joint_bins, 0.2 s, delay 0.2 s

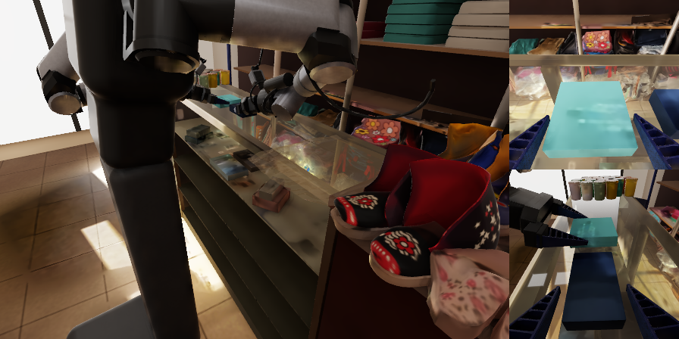R joints -84 -42 101 -91 -35 -20 -52, 365 144 263, 5 96 -29, 100 -5 0, 80. L joints 34 21 7 -139 24 26 90, 355 304 260, 95 -4 -31, -4 -100 0, 102. Camera -163 -675 553, 50 72 -49, 82 -57 0

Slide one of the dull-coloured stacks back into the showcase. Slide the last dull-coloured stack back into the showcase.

131 118 124 115 128 134 123 199 135 130 130 122 131 127 127 255
